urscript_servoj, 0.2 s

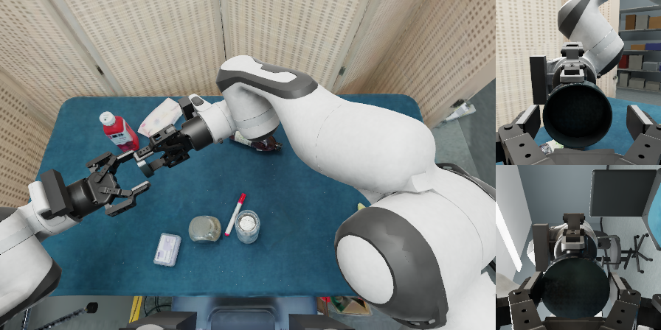R joints -3 35 32 -102 69 94 -85, 439 217 303, -57 83 0, 0 0 -100, 59. L joints -3 -12 38 -158 -84 95 103, 417 233 306, 53 -85 0, -85 -53 -1, 78. Camera 193 -20 870, 39 1 -92, 2 -100 0
servoj([-0.0562, 0.6174, 0.5538, -1.7777, 1.2108, 1.6374, -1.4919]) # right
rq_move(77) # right
servoj([-0.0503, -0.2158, 0.6693, -2.7636, -1.4670, 1.6578, 1.8039]) # left
rq_move(21) # left

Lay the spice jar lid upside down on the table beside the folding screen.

rq_move(196) # right
servoj([-0.0550, -0.2309, 0.6567, -2.7758, -1.5040, 1.6964, 1.8031]) # left
